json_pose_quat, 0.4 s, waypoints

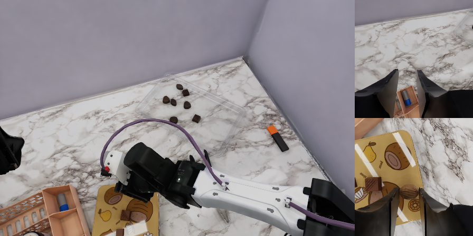R 326 53 121, 37 64 -67, 86 -51 -1, 29. L 435 251 336, 89 -17 -42, -19 -98 1, 30. Camera 122 -9 765, 50 -18 -85, -33 -94 0
{"right": {"position": [0.326, 0.053, 0.121], "rotation": [0.203, -0.796, -0.452, -0.348], "gripper": 0.029}, "left": {"position": [0.435, 0.251, 0.336], "rotation": [0.052, 0.839, -0.077, 0.536], "gripper": 0.030}}

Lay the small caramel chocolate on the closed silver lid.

{"right": {"position": [0.313, 0.063, 0.104], "rotation": [0.212, -0.788, -0.463, -0.346], "gripper": 0.015}, "left": {"position": [0.434, 0.250, 0.336], "rotation": [0.054, 0.840, -0.077, 0.535]}}
